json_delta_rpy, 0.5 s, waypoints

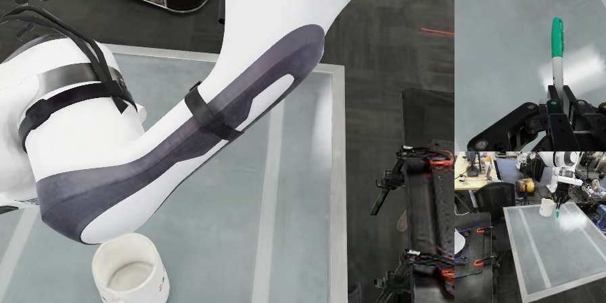R 639 113 129, -19 -43 -88, -92 39 1, 11. Camera 438 462 719, 9 -59 -80, -99 -15 0

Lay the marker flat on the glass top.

{"arm": {"position": {"x": -7.3, "y": -60.2, "z": -55.8}, "rotation": {"roll": -1.0, "pitch": -0.1, "yaw": 5.5}, "grip": 0.00}}
